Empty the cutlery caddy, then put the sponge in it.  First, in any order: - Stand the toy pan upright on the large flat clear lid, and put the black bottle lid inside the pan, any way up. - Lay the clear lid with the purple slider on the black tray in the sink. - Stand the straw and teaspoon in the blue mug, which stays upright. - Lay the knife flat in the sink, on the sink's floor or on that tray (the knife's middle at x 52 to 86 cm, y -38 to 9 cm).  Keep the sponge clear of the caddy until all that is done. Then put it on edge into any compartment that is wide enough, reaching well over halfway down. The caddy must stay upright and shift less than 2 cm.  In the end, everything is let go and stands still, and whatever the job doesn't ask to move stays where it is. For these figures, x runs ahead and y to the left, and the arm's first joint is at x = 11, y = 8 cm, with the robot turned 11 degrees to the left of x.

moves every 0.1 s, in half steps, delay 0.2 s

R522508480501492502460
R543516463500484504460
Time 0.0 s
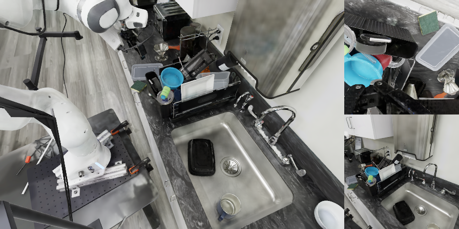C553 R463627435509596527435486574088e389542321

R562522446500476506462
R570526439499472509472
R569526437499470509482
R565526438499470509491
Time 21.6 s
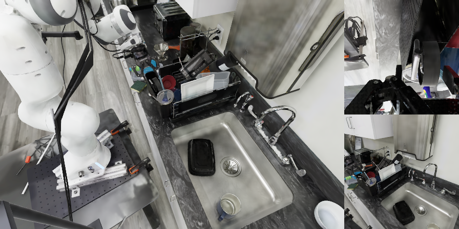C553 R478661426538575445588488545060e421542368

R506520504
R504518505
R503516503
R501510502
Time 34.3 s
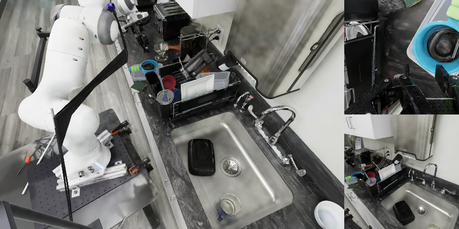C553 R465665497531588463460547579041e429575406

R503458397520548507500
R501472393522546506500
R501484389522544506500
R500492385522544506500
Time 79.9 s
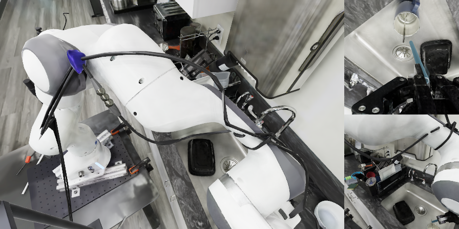C553 R557662279516590541404505526010e464556327

R520556485514492503490
R517554495514490503490
R514550496513490501490
R511544495511492500490
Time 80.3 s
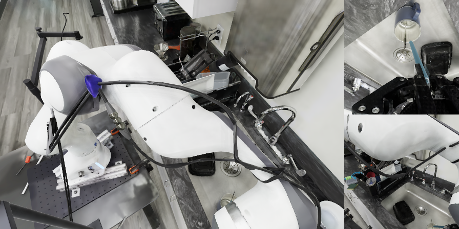C553 R558668274515588546404502527010e470562322

R509540496511492500490
R508536499511492500490
R508534499509492501490
R508534499509492501490
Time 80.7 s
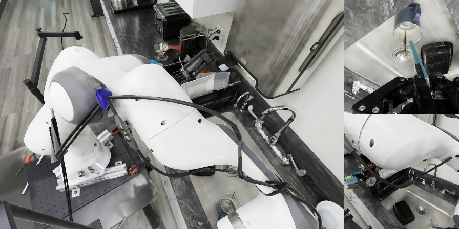C553 R558672273515586549404501527010e472566319

R508530499509492501490
R507526501508490499490
R507520501508490499490
R506518504506490498490
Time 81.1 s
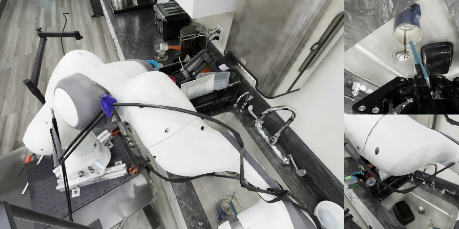C553 R559675273514585550404500528010e473568318

R506516504506492498490
R506516504506492498490
R505514502504494500490
R504512498
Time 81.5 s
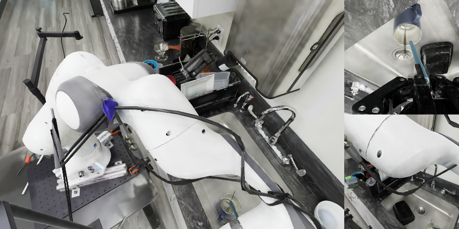C553 R559675273514585552403500526010e474569317

R502506499
hold
hold
R501496502
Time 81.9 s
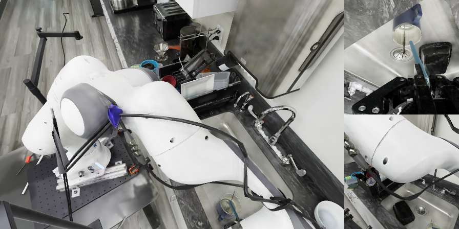C553 R559677273512584553403499524010e475571316

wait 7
R497528508
R499558513
R501582517
R504574509
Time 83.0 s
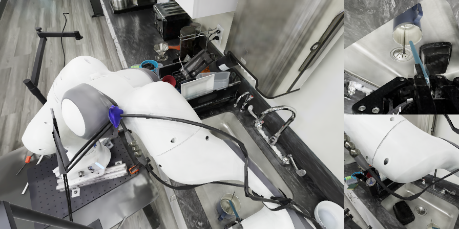C553 R559678274512583554403499524010e476572316

R504576505
R504568500496500495490
R506562500496500495490
R506558498496500495490
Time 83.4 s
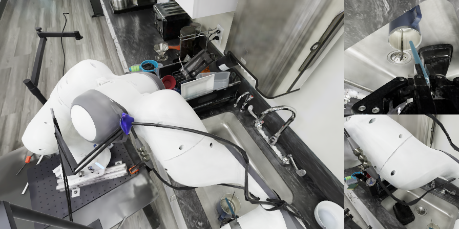C553 R559689277511583555403497524010e478576315

R505550496494500496490
R507544495494500496490
R507538495494500496490
R506528493496500495490
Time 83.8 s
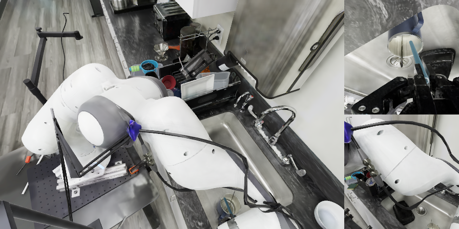C553 R559695278511583555403497524010e480578315

R505528491496500495490
R504528494496500495490
R504530494496500495490
R505532496494500496490
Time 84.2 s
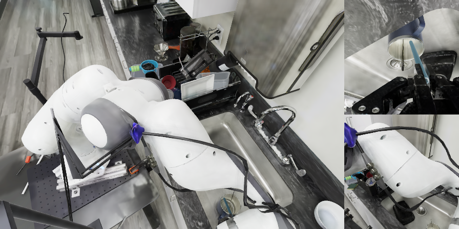C553 R560697279512583555403498524010e480580315

R504526494495500498490
R504522494
R503516492
R503514492
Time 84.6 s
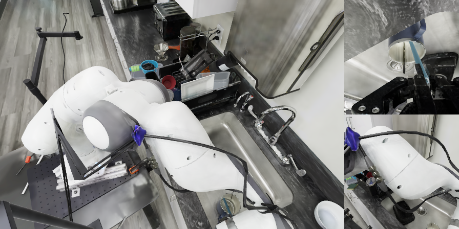C553 R560700279512583555403498524010e481580315

R503514492
R503514492
R503512492
R502510495
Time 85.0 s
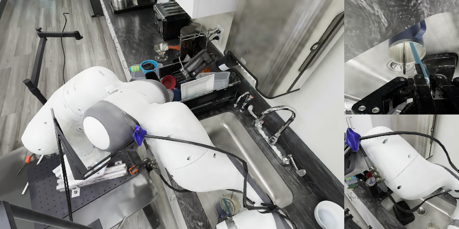C553 R560700279512583554403498524010e481581315

R501504497
hold
hold
R500498500499500498540
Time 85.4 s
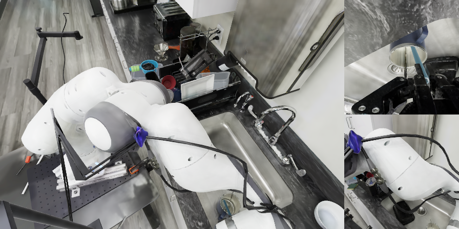C553 R560702278512584553403499524010e481581315

R500496500500500500540
R498496501500500500540
R498496501500500500540
R492456486500500500540
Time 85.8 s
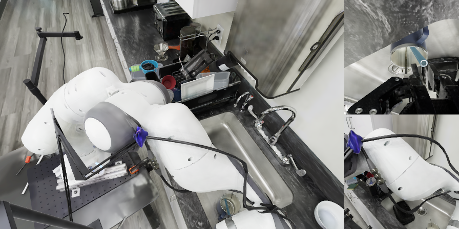C553 R560702278513584553403500524028e481581315

R487418473500502500540
R482384499497506503540
R473362533496510506533
R459364578494512511524
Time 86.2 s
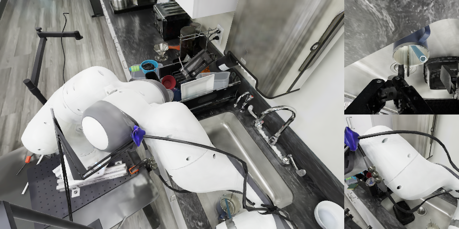C553 R561696274516584551403503525064e479577316

R450376610493514514515
R442406615491516515506
R436432611491516515500
R430450598490516513500
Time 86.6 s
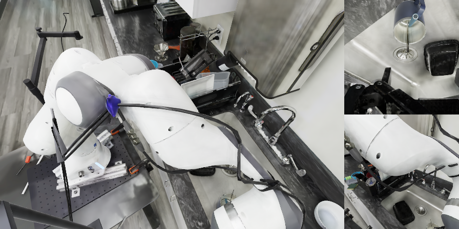C553 R560677285517586549405501530088e470564322

R427462589490516513500
R427466585491516510500
R429466584491514510500
R431464585491514510500
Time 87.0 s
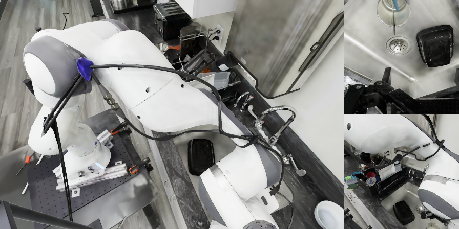C553 R553672300516588544407499536088e459552330

R433462584490514508500
R435462583490514508500
R435462583492516508500
R436464585492516508500
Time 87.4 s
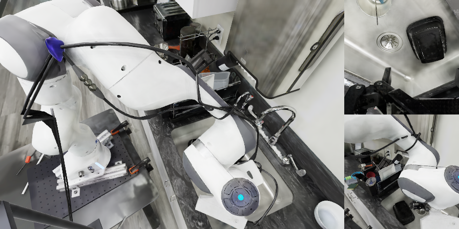C553 R546668312515590540409497541088e448545334

R438464584492516506500
R439464584492514506500
R440464586492514506500
R443464582493516505500
